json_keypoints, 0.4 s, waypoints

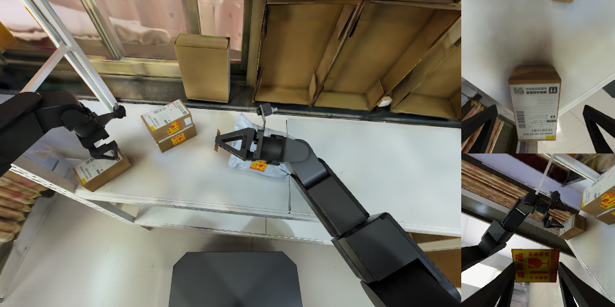R 482 42 248, 18 98 1, 42 -7 -91, 47. L 552 399 118, 0 -3 -100, -77 -64 2, 99. Base. Camera 218 24 651, 50 0 -87, -1 -100 0
{"right": {"points": [459.6, -75.8, 246.3, 467.5, 44.5, 278.1, 495.7, 39.9, 217.1]}, "left": {"points": [551.8, 403.1, 237.6, 506.7, 361.2, 118.6, 597.8, 437.7, 116.7]}, "base": [0.0, 0.0, 0.000]}

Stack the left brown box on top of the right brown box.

{"right": {"points": [459.6, -75.8, 246.3, 468.0, 44.4, 276.8, 495.1, 40.0, 218.4]}, "left": {"points": [554.2, 403.3, 210.0, 509.0, 362.6, 90.5, 599.2, 441.7, 89.6]}}
